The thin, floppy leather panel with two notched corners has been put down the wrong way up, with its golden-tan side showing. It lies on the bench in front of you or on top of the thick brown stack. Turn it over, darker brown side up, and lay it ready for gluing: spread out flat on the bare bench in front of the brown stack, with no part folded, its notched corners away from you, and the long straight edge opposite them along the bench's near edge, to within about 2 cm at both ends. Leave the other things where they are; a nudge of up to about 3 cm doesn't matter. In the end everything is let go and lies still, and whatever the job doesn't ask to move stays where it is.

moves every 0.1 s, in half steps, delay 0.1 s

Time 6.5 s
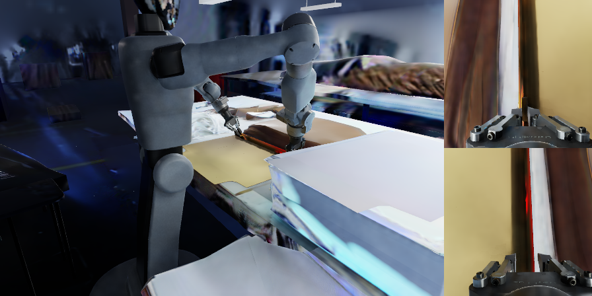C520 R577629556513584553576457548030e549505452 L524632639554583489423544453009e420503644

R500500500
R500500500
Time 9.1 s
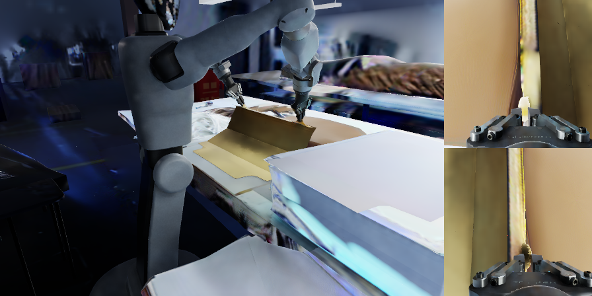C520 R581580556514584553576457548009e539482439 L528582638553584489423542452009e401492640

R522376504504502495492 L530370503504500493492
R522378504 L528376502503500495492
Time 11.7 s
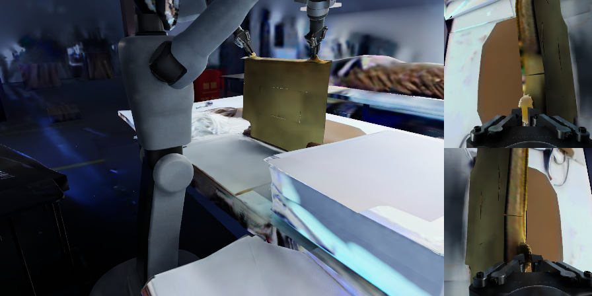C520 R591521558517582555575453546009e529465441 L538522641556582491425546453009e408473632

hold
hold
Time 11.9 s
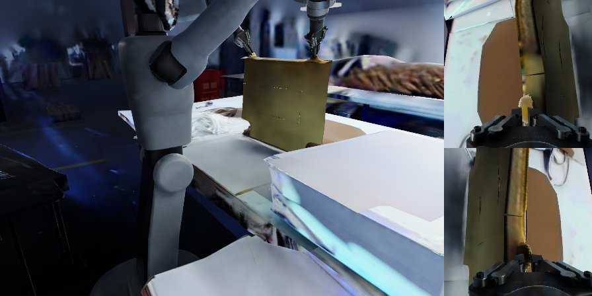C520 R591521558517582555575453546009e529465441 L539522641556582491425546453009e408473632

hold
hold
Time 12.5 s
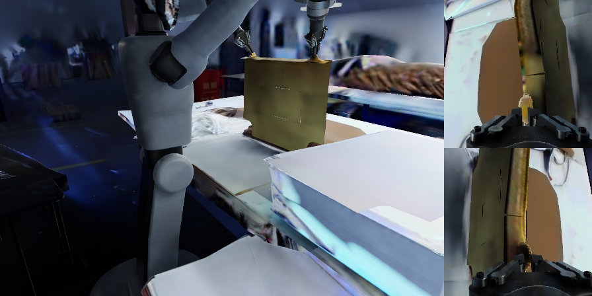C520 R591521558517582555575453546009e529465441 L539522641556582491425546453009e408473632

hold
hold
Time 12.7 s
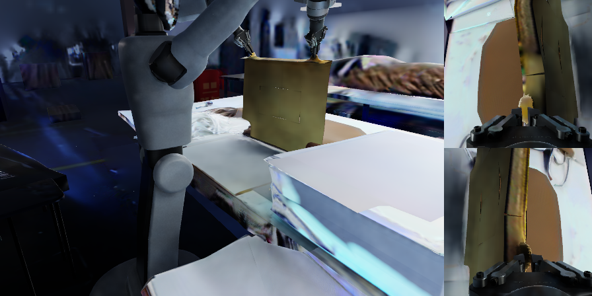C520 R591521558517582555575453546009e529465441 L539522641556582491425546453009e408473632

hold
hold
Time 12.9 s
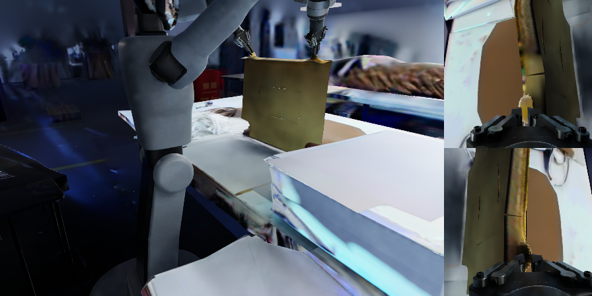C520 R591521558517582555575453546009e529465441 L539522641556582491425546453009e408473632

hold
hold
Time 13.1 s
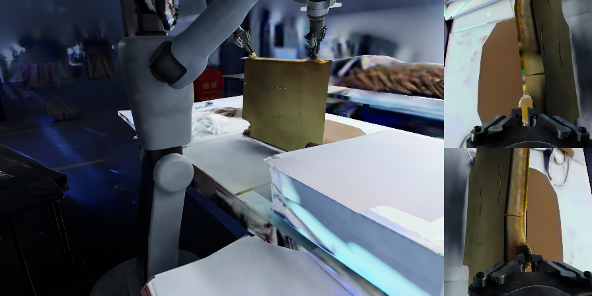C520 R591521558517582555575453546009e529465441 L539522641556582491425546453009e408473632

hold
hold
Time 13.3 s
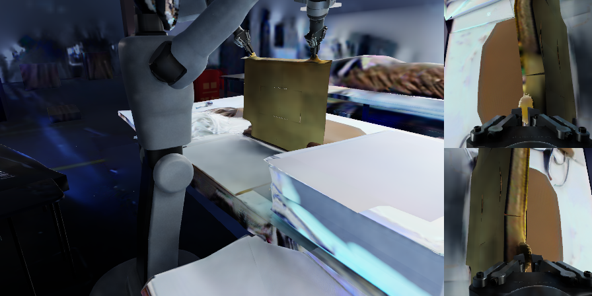C520 R591521558517582555575453546009e529465441 L539522641556582491425546453009e408473632

hold
hold
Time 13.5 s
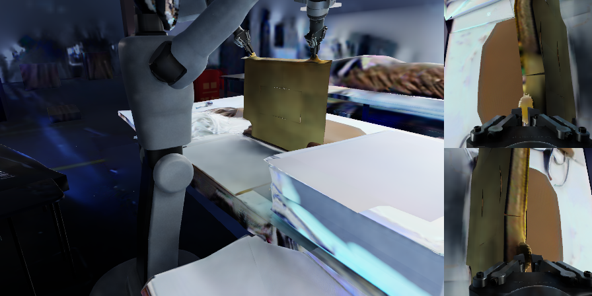C520 R591521558517582555575453546009e529465441 L539522641556582491425546453009e408473632

hold
hold
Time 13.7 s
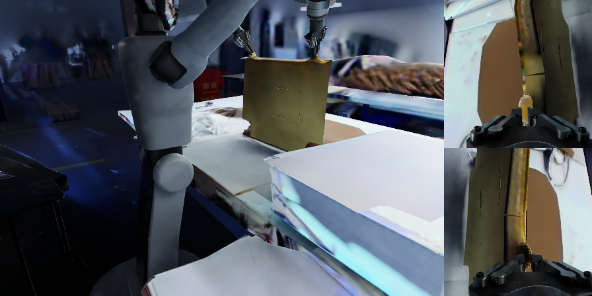C520 R591521558517582555575453546009e529465441 L539522641556582491425546453009e408473632

hold
hold
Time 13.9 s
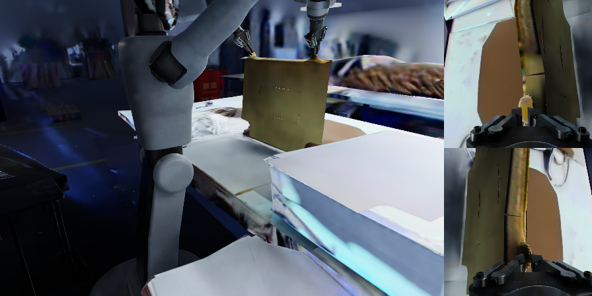C520 R591521558517582555575453546009e529465441 L539522641556582491425546453009e408473632

hold
hold
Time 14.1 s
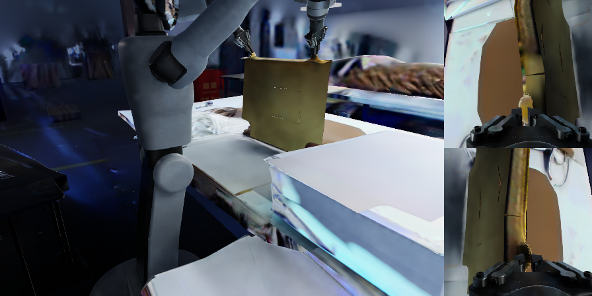C520 R591521558517582555575453546009e529465441 L539522641556582491425546453009e407473632

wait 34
R490508493 L490508493
R480514486499500502492 L479514488
R463524475497500505492 L463524475498500504492
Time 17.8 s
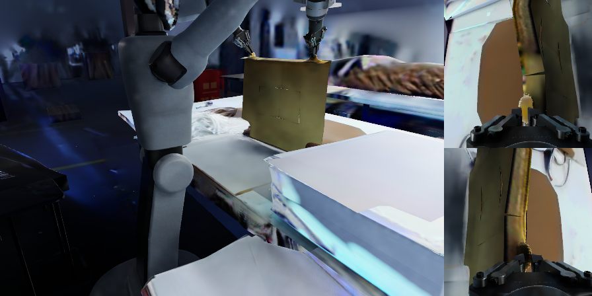C520 R588522557517582555575453547009e528465439 L537523640556582491425546453009e405474632

R455532469497500505492 L453530468497500505492
R439538461493500510492 L438536459492500512492
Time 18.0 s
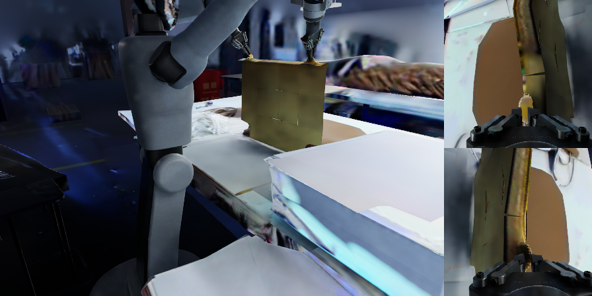C520 R584524555515583554576455547009e527466436 L532525637555583491424545453009e402476633

R429542454489500517492 L430540452489500517492
R425546452489500519492 L428546452489502517492
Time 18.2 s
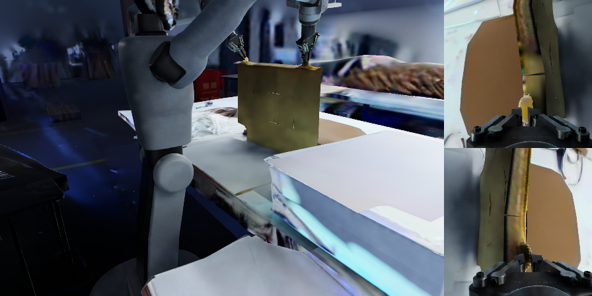C520 R577528550511585551578461549009e526466433 L525529633550586488422538451009e398478633

R427554453489500519492 L428552452489502519492
R425564452489500519492 L425564452489500519492
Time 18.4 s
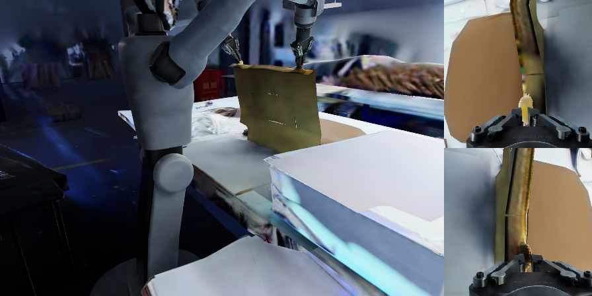C520 R568535545504588547581470550009e525467429 L516536627543589483419529449009e394481633

R427566453489500519492 L430562452489500517492
R425572452489500519492 L426572451489502519492e466516497
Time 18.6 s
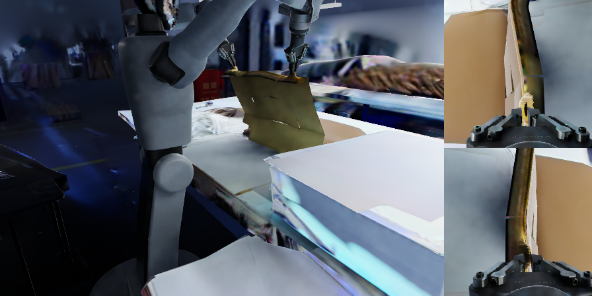C520 R561541540498590544583477551009e524469426 L509542622537590479417522448009e391483633

R422578451487500518492 L424576450489502519492e468512493
R420580450488500521492e491506478 L423578449488500521492
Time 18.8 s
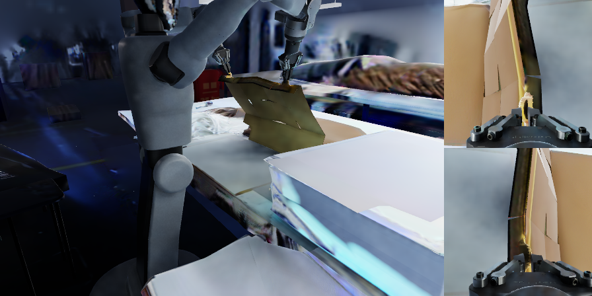C520 R555547537494591541584483552009e524470424 L503548619533591477416517448009e388485633

R422580451488500521492e491504482 L421578448488500521492
R424580450488500521492 L421578448488502521491
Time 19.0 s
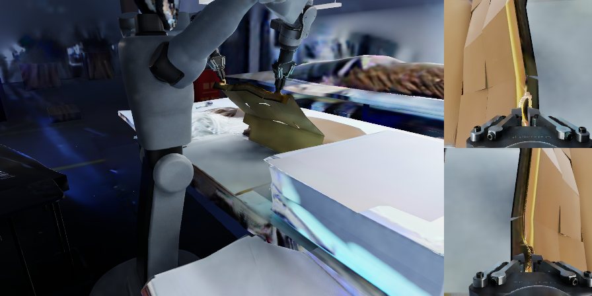C520 R547554532487592537585491552009e523471422 L495555614526593473416508447009e385488633

R423580449486500520492 L423578447488502521491e472516493
R424582450488500521492 L425580448489502519491e474504490
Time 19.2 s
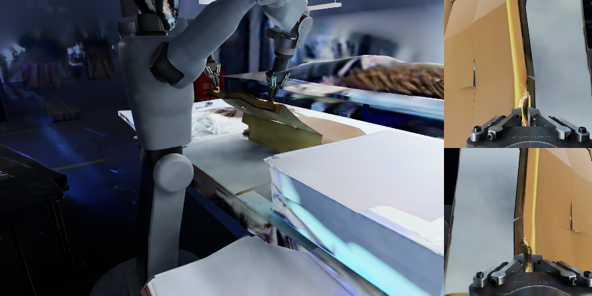C520 R540562527481593532585499553009e523472421 L488563609519593468415500447009e382491633

R423582452489500519492 L424580450489502519491
R423586452489502519492e502502501 L425582448487500518491
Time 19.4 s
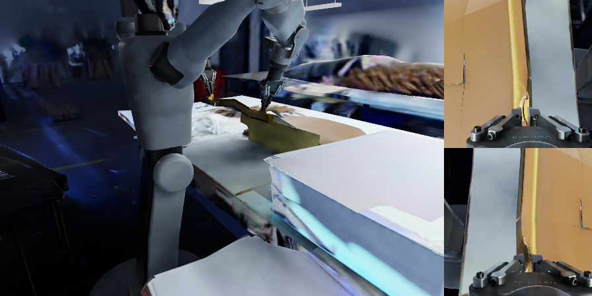C520 R532570523475592529585507553009e524474419 L480571605513593465415492447009e380493633

R423586453488500521492e505496509 L425582448487500518491e486500493
R428586452488500516492 L427582449490502515491e489476486
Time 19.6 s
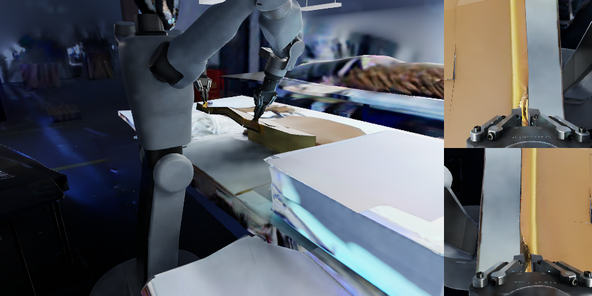C520 R525579518468591525584515552009e524475420 L473580600508591460416485447009e378493632

R429586454492500512492 L427584453494502513491
R428588456495500511492 L430586452493502510491
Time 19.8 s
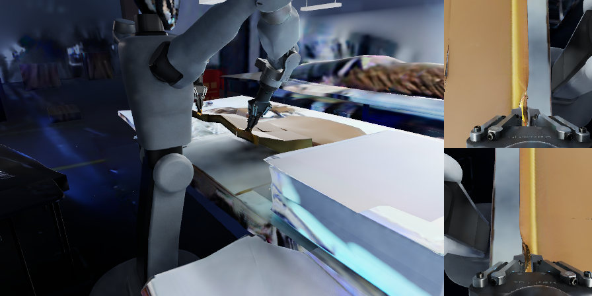C520 R518587514465591523584519552009e526476420 L466588596504591459417480448009e377492631

R428590456495500511492e516520503 L433584454493500510491e501482494
R433588460496500509492e520516514 L439582457496500509491e510484498
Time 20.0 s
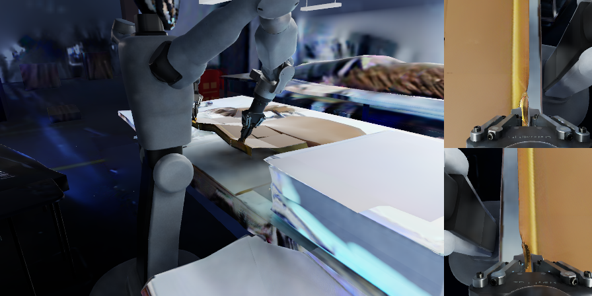C520 R512596510462590522583522551009e527479419 L460597592502590457417477448009e377491631

R439584461495500506492 L438584459496502507491
R446582465495500506492 L447582463495502506491
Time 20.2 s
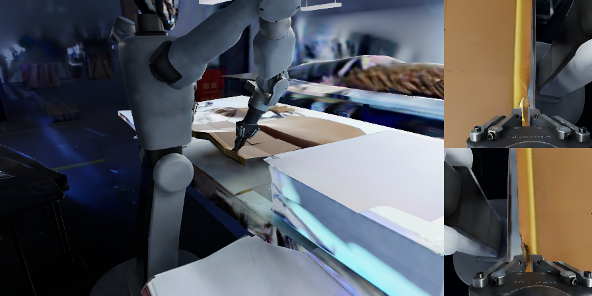C520 R505607506461590520583525551009e530482421 L453607588499590456418475449009e378491631

R450578469496500507492 L452578466495500506491
R459574475497500505492 L462572473496500505491
